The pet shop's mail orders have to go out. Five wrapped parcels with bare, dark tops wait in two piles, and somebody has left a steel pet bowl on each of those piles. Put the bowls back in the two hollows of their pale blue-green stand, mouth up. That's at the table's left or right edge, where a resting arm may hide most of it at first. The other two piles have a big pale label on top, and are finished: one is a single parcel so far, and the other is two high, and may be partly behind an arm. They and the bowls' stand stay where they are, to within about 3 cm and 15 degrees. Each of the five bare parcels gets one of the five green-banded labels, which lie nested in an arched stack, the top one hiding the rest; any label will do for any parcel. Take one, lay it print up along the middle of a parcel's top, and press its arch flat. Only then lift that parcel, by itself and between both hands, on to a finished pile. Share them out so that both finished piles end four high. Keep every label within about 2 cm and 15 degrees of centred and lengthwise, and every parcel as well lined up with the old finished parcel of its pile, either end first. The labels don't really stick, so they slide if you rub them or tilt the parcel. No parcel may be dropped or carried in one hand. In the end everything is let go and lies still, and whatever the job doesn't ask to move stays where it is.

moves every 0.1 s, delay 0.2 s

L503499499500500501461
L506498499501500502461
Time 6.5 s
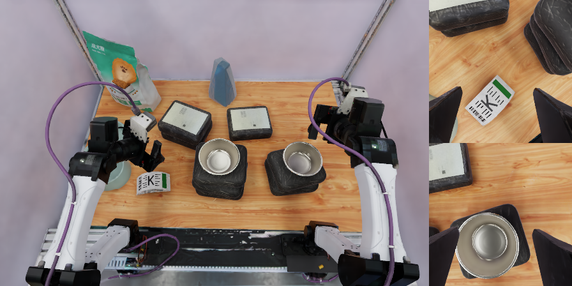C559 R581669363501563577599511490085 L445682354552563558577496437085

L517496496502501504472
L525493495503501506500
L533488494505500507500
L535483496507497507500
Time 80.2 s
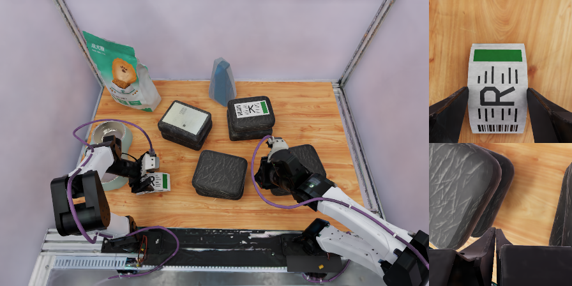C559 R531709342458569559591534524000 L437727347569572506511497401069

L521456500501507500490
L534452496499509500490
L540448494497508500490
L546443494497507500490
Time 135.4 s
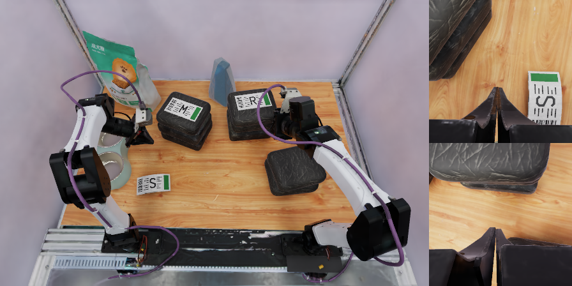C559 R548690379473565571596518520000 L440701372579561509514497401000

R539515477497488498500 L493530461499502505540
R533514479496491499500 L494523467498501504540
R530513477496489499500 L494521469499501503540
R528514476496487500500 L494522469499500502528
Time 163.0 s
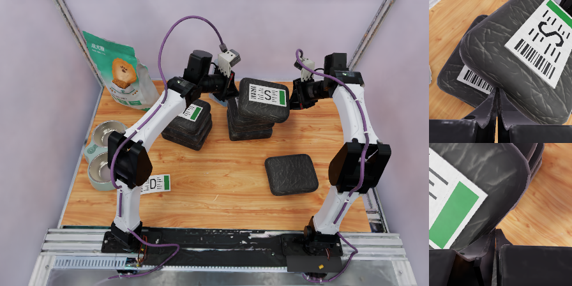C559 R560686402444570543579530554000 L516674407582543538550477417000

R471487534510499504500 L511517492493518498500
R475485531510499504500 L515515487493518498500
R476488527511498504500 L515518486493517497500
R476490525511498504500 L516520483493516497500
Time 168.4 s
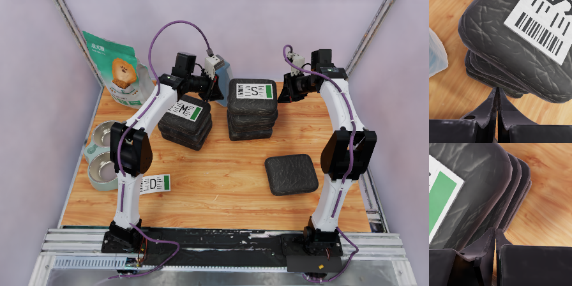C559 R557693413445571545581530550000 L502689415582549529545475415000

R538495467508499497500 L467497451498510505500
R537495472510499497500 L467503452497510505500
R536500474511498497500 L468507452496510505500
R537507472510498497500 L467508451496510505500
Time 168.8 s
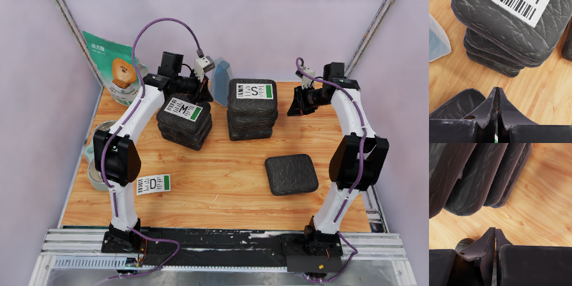C559 R565697401445573542581533549000 L492682406581551528542482411000

R531504481509499497500 L475507459495509504500
R531502481510499497500 L475505458495509503500
R531503479510498497500 L475506456495509503500
R534507471509498497500 L470510450494509504500
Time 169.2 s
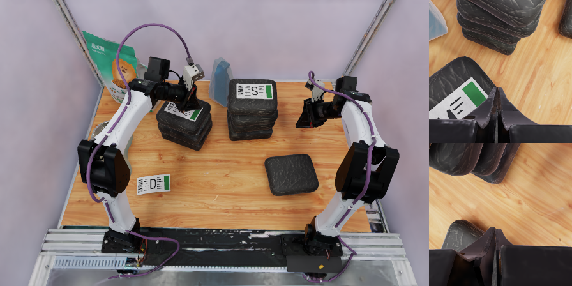C559 R572702391444572542580533550000 L483681397580554526540486409000

R531503478509499497500 L476508456494508503500
R530505477508499497500 L477508457495509502500
R528507473507498497500 L477513455494509502500
R531512466506498497500 L472519451493509503500
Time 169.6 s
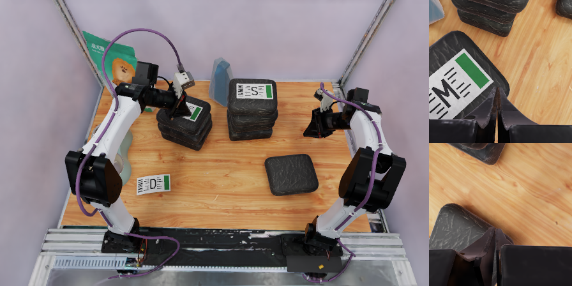C559 R579705383444571543580532551000 L474680389578557525537490408000

R528508472506499497500 L478517457492508502500
R526509471505498497500 L481520459494509501500
R525510470505497497500 L483526458494510501500
R528514463505497498500 L479535454493510501500
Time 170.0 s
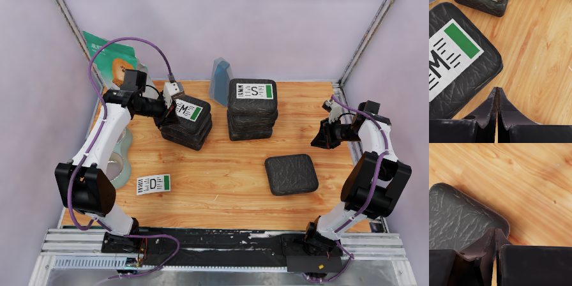C559 R586709375444570544580530552000 L465682382576561524535493406000

R524511470504498498500 L485527462493508500500
R520512473504498498500 L487527464494508500500
R516513477505497498500 L488529464494509499500
R516518474504497499500 L484537460494509500500
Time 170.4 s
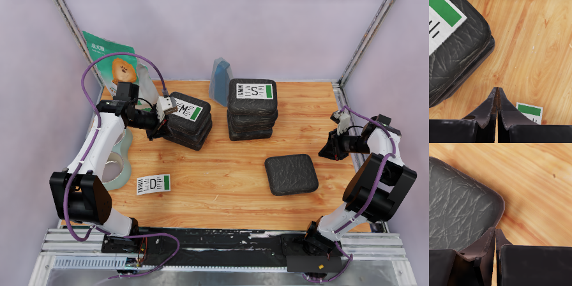C559 R593714367444570544579530553000 L458690374574564521531495405000

R516514478504498499500 L488530465494508499500
R513511484503499499500 L489529465494508499540
R507511489 L489529464495508499540
R505513489 L484536460494508499540
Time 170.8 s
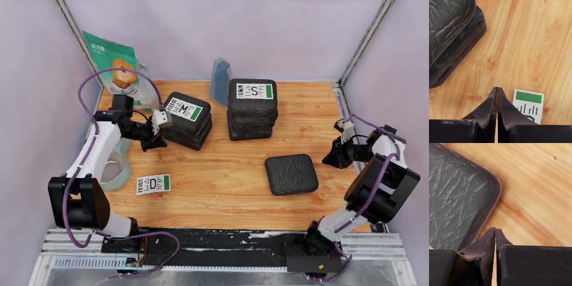C559 R596718362444570545578527556000 L452698368572567518527497404004

R506512490 L489529464494507498540
R507510493 L489528465495507499540
R507507495 L489529463495508499528
R506507495 L486533460495508500507
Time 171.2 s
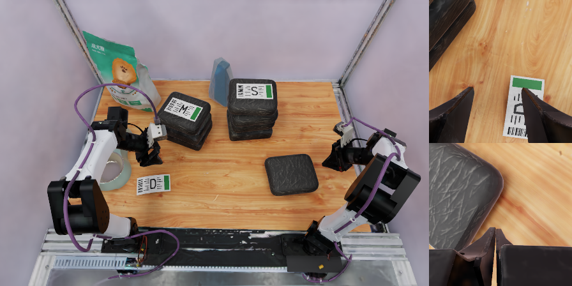C559 R596720360443570544577527558000 L446707362571569516524499403068

R506506494 L489528465494507499500
R506506494 L493525467494507499500
R506505495 L495522469494506499500
R503503498 L495522469493505500500
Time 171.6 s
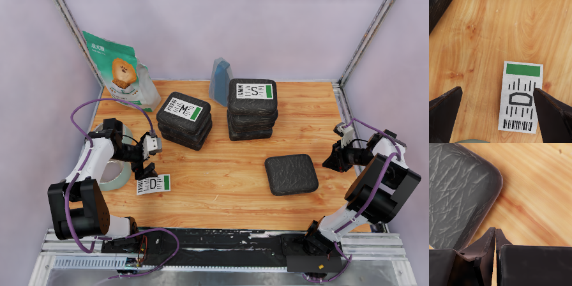C559 R596720360443569544577527558000 L441714357570570515519502402085

L496520471493505500500
L497517474493504499500
L499515476493504499500
L500512477492503498500
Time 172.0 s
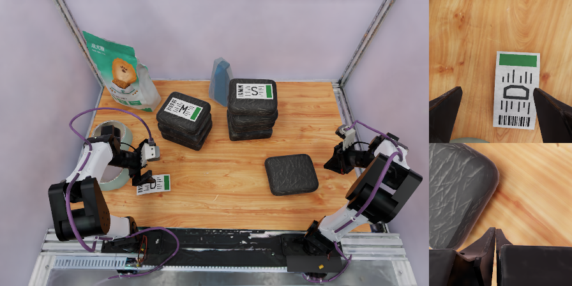C559 R598722359444569545578526557000 L438719354569572514516503401085

L502512478492503498500
L502513478491503498500
L503515476491503498500
L503515477491502498500
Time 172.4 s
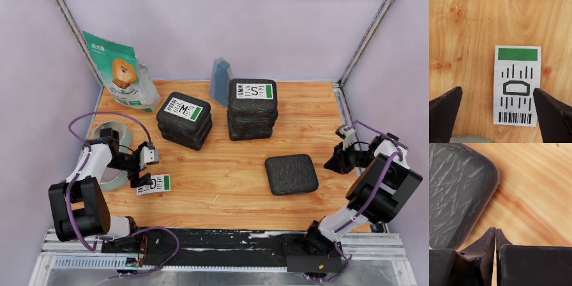C559 R598722359444569545578526557000 L437721353568572514514506401085

L504513477490502497500
L504510479490501497500
L505508480490501497500
L505508479490501496500
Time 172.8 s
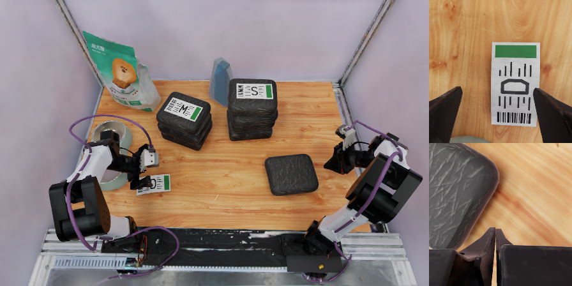C559 R598722359444569545578526557000 L436723352567573513513507401085

L505508479489501496500
L506508478489501496500
L506507480489501496500
L506505482491501497500
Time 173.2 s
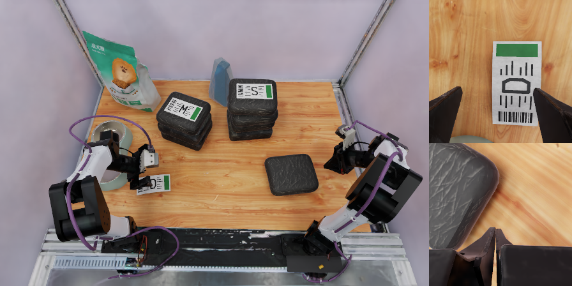C559 R598722359444569545578526557000 L436724352567573513512507401085

L505501487493500497500
L503499492496500498500
L503498496
L502499499
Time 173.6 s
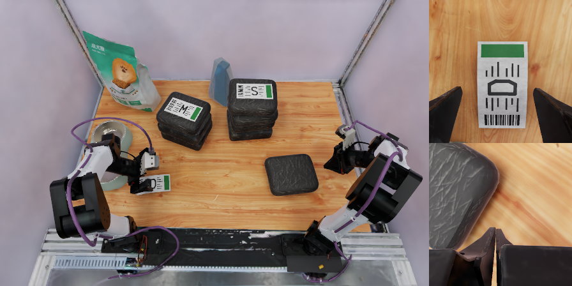C559 R598722359444569545578526557000 L437726348568573507512499401085

L501499501
L501499502
L501499502
L501499502
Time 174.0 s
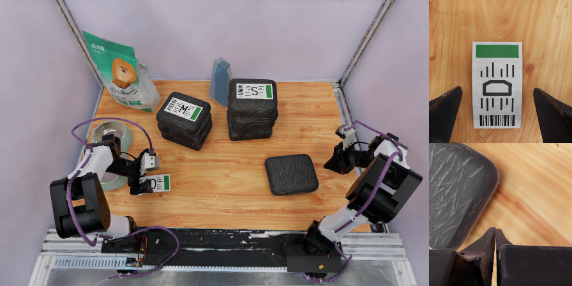C559 R598722359444569545578526557000 L437726347568573506512497401085

L501499502
L501499502
L501499502
hold
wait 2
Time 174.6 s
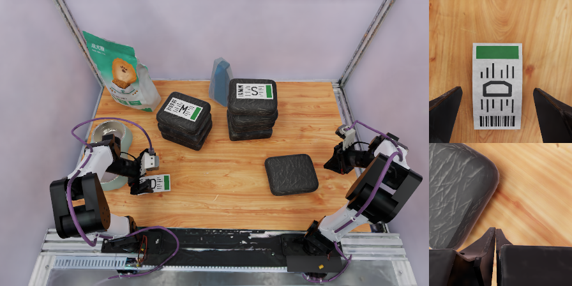C559 R598722359444569545578526557000 L437725347569572506512497401085

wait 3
L500504501
L500508501
L500513501
L500515499
L500515498
L500513499
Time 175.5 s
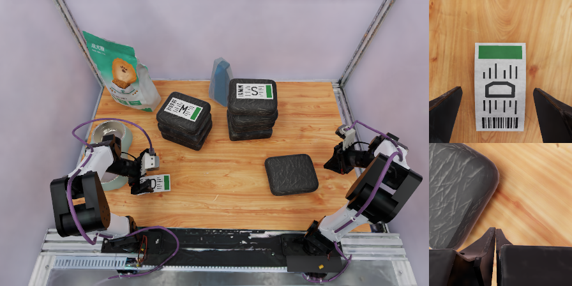C559 R598722359444569545578526557000 L437727347569572507512498401085

L501510499
L501510499
L501510499
L500510499
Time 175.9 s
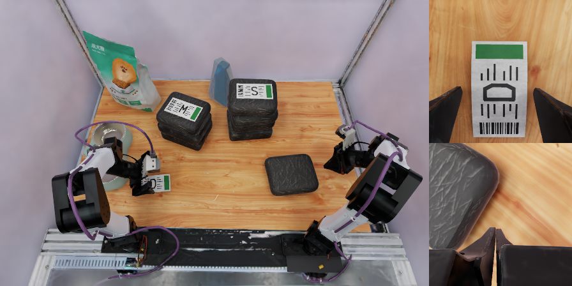C559 R598722359444569545578526557000 L437731347569572507512498401085

L500508499
L500505499
L501503498
L501503497
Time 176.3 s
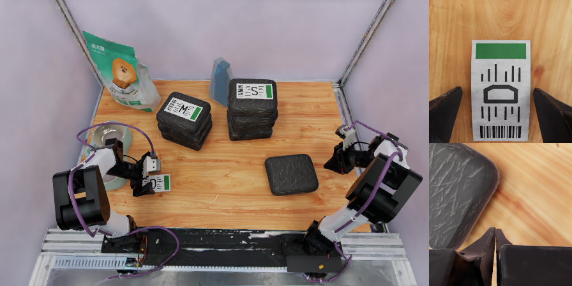C559 R598722359444569545578526557000 L437733348569572507512499401085

L501503496
L501502496
L500501498
hold
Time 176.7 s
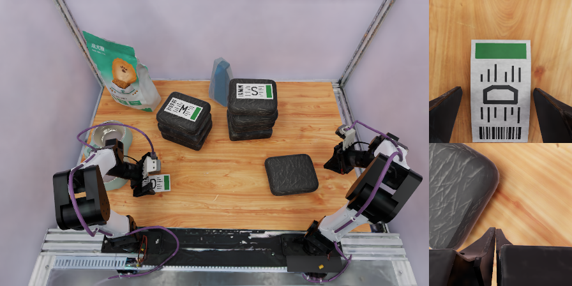C559 R598722359444569545578526557000 L437733347569572507512498401085

hold
hold
L500500500500500500466
L500500500500500500466
L500500500500500500476
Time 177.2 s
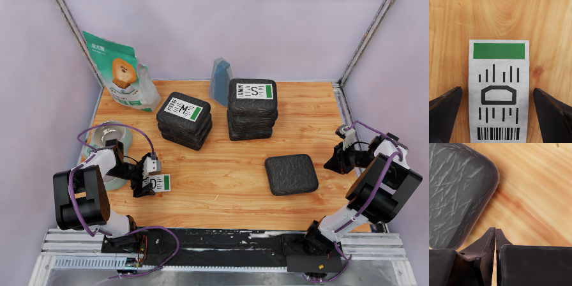C559 R598722359444569545578526557000 L437734347569572507512498401080

L500500500500500500483
L500500500500500500483
L500500500500500500483
L500495500
L500491500
L504483500
L508475501
L520472504503500500490
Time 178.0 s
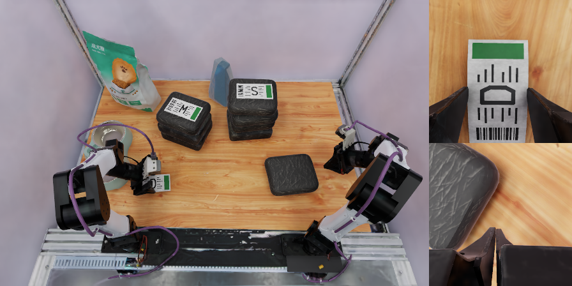C559 R598722359444569545578526557000 L437733347569572506512497401069

L530473505503500500490
L540479503502499500490
L543483505502498500490
L540488507502496500490
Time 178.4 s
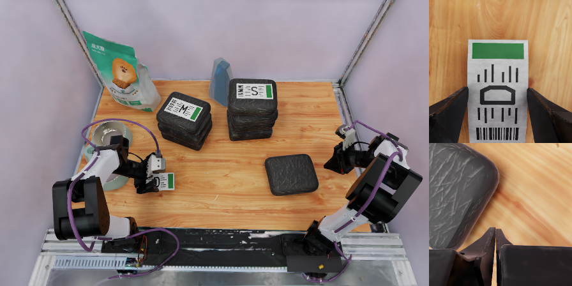C559 R598722359444569545578526557000 L444727346569573505510498400069

L539489509502495500490
L538490512503494501490
L540490513504494502490
L527492515505493503490
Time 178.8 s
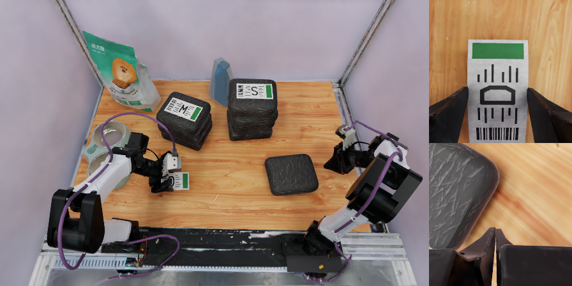C559 R598722359444569545578526557000 L458724345570571503507497400069

L527490517506492503490
L530488520507492503490
L539486520508493502490
L533485521508495501490
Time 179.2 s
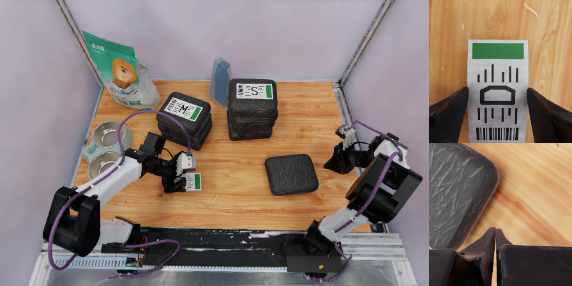C559 R598722359444569545578526557000 L469723344570572502507495400069

L534484525509493501490
L536484526509493501490
L544482525510494501490
L537483523509495500490
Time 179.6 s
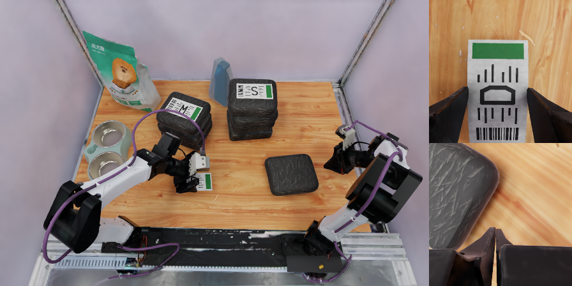C559 R598722359444569545578526557000 L479721343568573502507495400069

L536483525510493499490
L538482525510493499490
L547481524510494499490
L540481522510495498490
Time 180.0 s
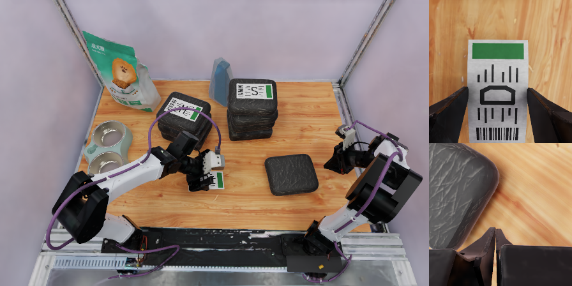C559 R598722359444569545578526557000 L490720344567574502507496400069

L540481523510494498490
L540481523509493498490
L549479523510494498490
L541481520509495497490
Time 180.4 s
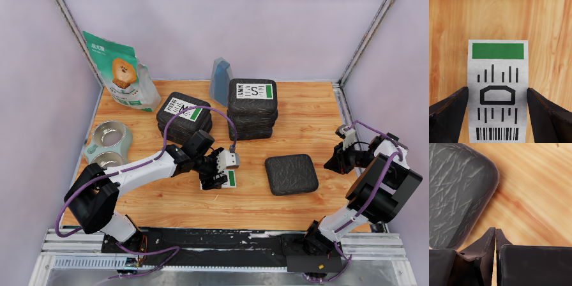C559 R598722359444569545578526557000 L501718345566575504508498400069

L540481520509494497490
L541480521509494497490
L549477521510494497490
L540480517509496498490
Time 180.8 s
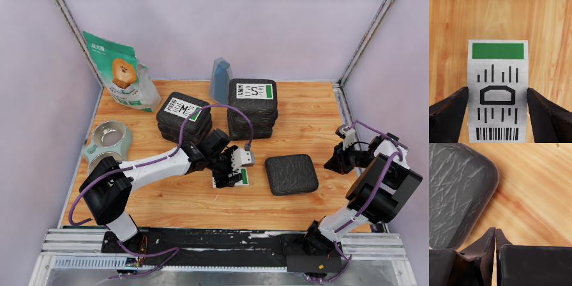C559 R598722359444569545578526557000 L512716346566575505508499400069

L538483515508495498490
L538485517507494499490
L546484517508494499490
L538486514507495499490
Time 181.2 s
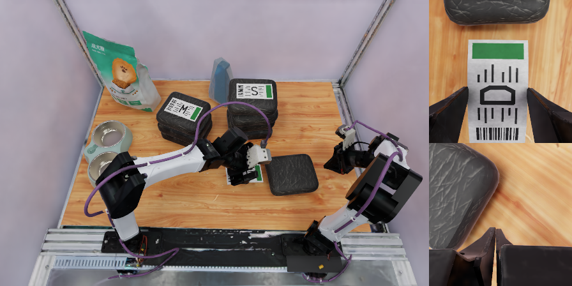C559 R598722359444569545578526557000 L524713348567574507508502400069

L537487513507495499490
L537488514507495499490
L546487516508495499490
L537489513507495499490
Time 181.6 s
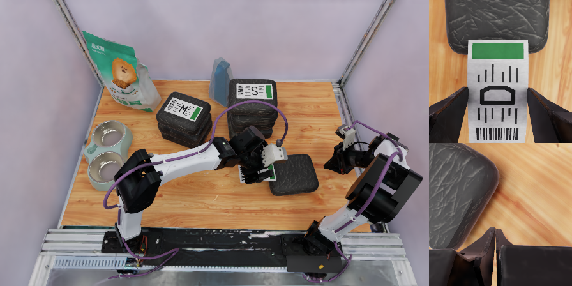C559 R598722359444569545578526557000 L536712349567574508508503400069

L536491512507495499490
L537491513507495499490
L543489515507495498490
L537490513507495498490
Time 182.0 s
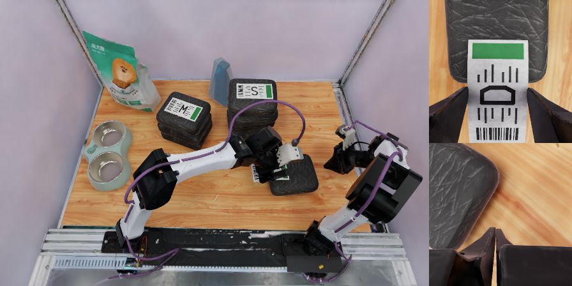C559 R598722359444569545578526557000 L548712349566574509508505400069

L529493510506495500490
L523492510506495500490
L523490512507495499490
L520492511507495499490
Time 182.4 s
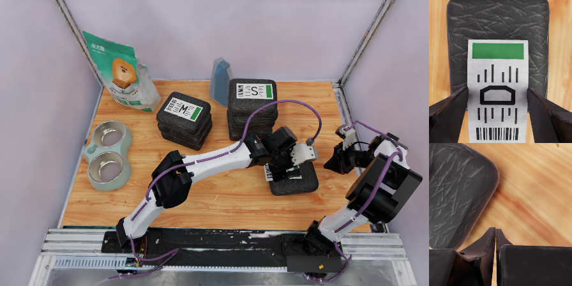C559 R598722359444569545578526557000 L559712350566574510508506401069

L517492510506495499490
L515492510506496499490
L512491510506496498490
L511491510506496498490
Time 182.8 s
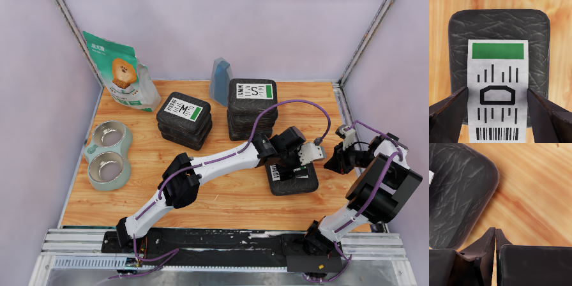C559 R598722359444569545578526557000 L564713351566574511509507401069

L512491510506496498490
L515491510507496497490
L513492509507496498490
L508492508506496498490
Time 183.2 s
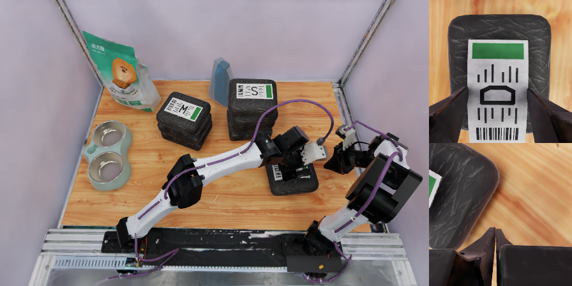C559 R598722359444569545578526557000 L566713351566575511509507401069

L507490509506496498490
L506488510506496497490
L506487510506496497490
L506488510507496497490
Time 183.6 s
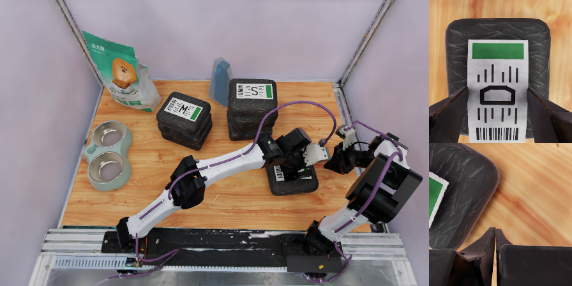C559 R598722359444569545578526557000 L567715351565575511508507401069

L506489509506496497490
L505492506504497497490
L505493505503498497490
L505494503502499497490
